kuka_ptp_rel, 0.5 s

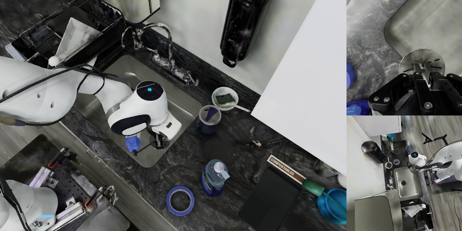R joints -8 12 -13 -134 4 146 16, 482 -192 85, 0 0 -100, 67 74 0, 14. Camera 261 -477 955, 34 32 -88, 65 -76 -2

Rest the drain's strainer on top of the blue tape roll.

PTP_REL {A1 -4.99, A2 -1.46, A3 -3.18, A4 -0.75, A5 0.47, A6 -0.69, A7 -7.27}
GRIP(0.5)
